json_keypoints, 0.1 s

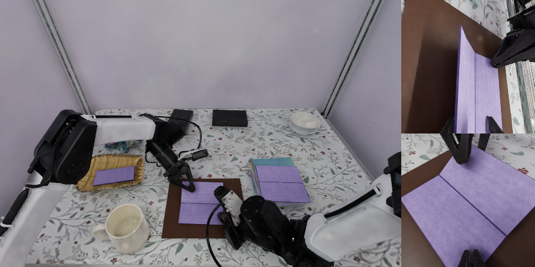R 221 -60 16, 56 60 -56, 73 -68 0, 0. L 305 29 36, -50 -66 -56, -74 -1 67, 26. Camera -81 -20 578, 77 4 -64, 4 -100 -1
{"right": {"points": [153.0, -132.9, 84.1, 213.3, -53.6, 16.5, 227.9, -67.3, 16.4]}, "left": {"points": [364.7, 108.7, 102.9, 287.7, 29.2, 51.2, 321.4, 29.7, 20.4]}}

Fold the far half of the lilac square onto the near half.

{"right": {"points": [152.5, -134.1, 83.4, 212.4, -55.7, 14.4, 227.0, -69.4, 14.4]}, "left": {"points": [329.7, 101.1, 143.1, 251.7, 26.5, 84.6, 292.1, 26.8, 52.9]}}
